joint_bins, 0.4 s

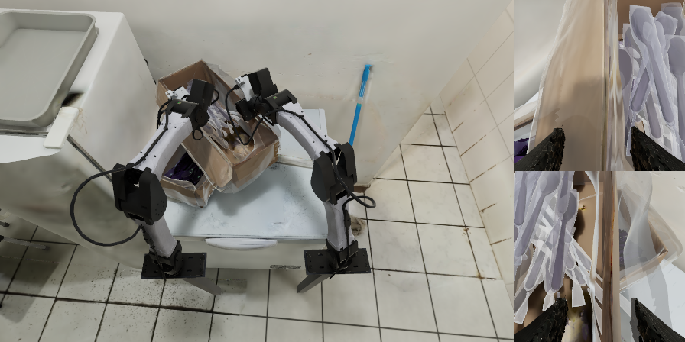R joints 29 118 113 -37 -7 -5, 490 25 291, 58 45 -68, 60 -80 -1, 48. L joints -19 103 95 -51 -34 -48, 448 220 287, 58 39 -71, 60 -80 5, 49. Camera -164 -18 1021, 48 1 -88, -2 -100 -2

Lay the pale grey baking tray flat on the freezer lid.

114 77 98 100 128 134 133 137 120 158 116 135 183 133
